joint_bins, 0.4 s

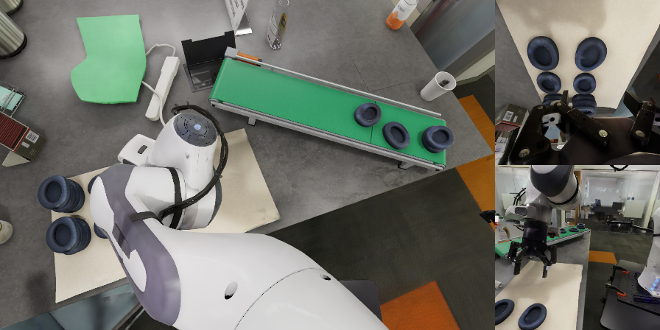R joints 17 9 19 -128 38 139 -102, 415 397 160, -15 44 -89, -95 -32 0, 88. Camera 291 202 818, 32 -9 -94, -1 -100 9

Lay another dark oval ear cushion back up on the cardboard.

128 132 118 132 117 130 156 255
